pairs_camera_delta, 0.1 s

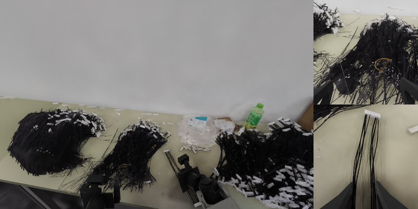R 110 324 731, -37 11 92, 87 -30 38, 29. L -198 298 606, -2 -32 95, 100 1 2, 87. Base. Camera 729, 0 -79 -61

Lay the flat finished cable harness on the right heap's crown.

R: position x=+16 y=-38 z=-20 rotation rx=+2.4 ry=+0.7 rz=+2.0 grip=-29 | L: position x=+0 y=+0 z=+0 | base forward=+0 left=+0 turn_left=+0.0
